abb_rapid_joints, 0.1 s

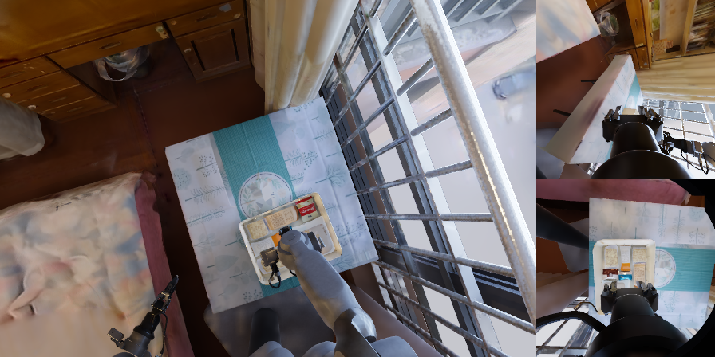R joints -75 -69 12 127 75 -8 -34, 286 -332 174, -1 0 -100, 96 -27 0, 56. L joints 32 -20 22 -120 -151 21 -15, 416 48 156, 38 -82 -43, 18 -39 90, 46. Camera 413 -333 1361, 7 -6 -100, -62 -79 1
T_ROB_R: MoveAbsJ [-75.1,-68.7,11.7,127.4,74.9,-8.0,-33.7], vmax, fine, tool0;
T_ROB_R: g_MoveTo 56.2;
T_ROB_L: MoveAbsJ [31.5,-19.6,22.0,-119.7,-151.0,20.5,-15.0], vmax, fine, tool0;
T_ROB_L: g_MoveTo 46.0;

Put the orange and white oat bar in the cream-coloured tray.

Stop;
